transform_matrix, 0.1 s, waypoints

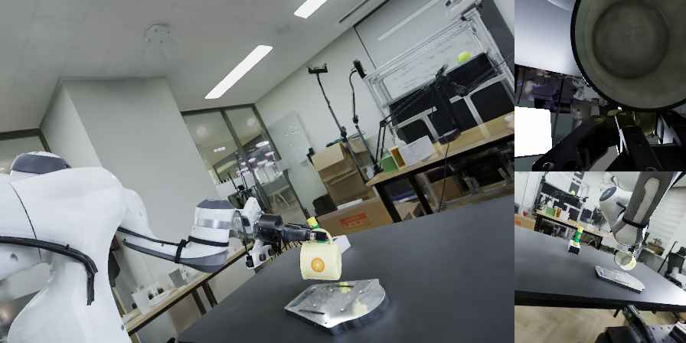R 539 6 164, 29 -83 -48, 90 40 -15, 17. Camera -59 -473 335, 71 70 6, 65 -62 -44
matrix: -0.316 0.902 0.293 0.539 0.385 0.404 -0.830 0.006 -0.867 -0.149 -0.475 0.164; gripper: 0.017

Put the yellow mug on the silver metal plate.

matrix: -0.139 0.958 0.250 0.514 0.238 0.277 -0.931 0.007 -0.961 -0.070 -0.267 0.161; gripper: 0.000
